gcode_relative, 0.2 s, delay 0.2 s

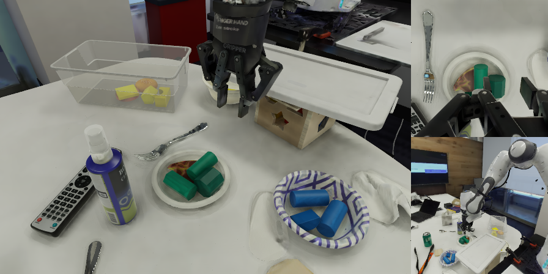R 562 174 161, 0 -1 -100, -11 99 -1, 41. Camera 844 420 405, -51 -57 -65, -74 67 0

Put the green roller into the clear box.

G91 G1 X5.3 Y-3.6 Z-5.0 A0.0 B0.0 C0.0 S40.2
